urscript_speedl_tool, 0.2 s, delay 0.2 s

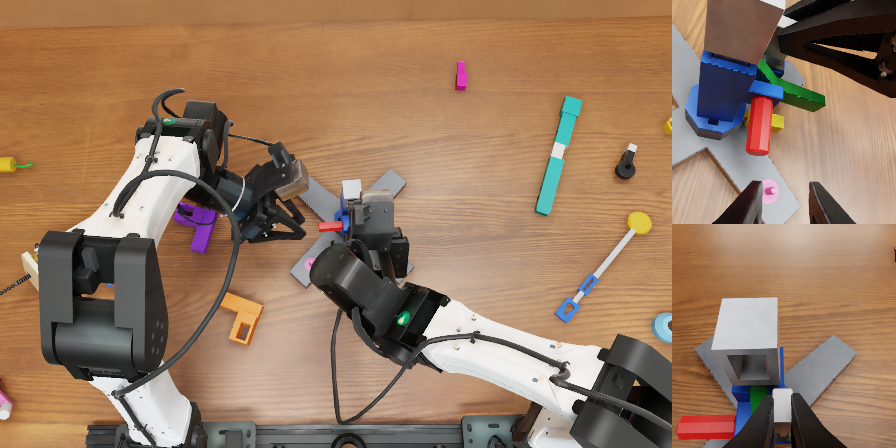R 43 773 285, -7 51 86, 100 1 8, 9. L -55 782 278, 76 62 -17, 11 -39 -92, 25. Camera 913, 0 94 34, 100 0 0

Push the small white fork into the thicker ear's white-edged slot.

speedl(in_tool([0.002, 0.000, -0.001, 0.00, 0.00, 0.00]), a=5) # right
rq_move(255) # right
speedl(in_tool([0.000, 0.000, 0.000, 0.00, 0.00, 0.00]), a=5) # left
rq_move(192) # left
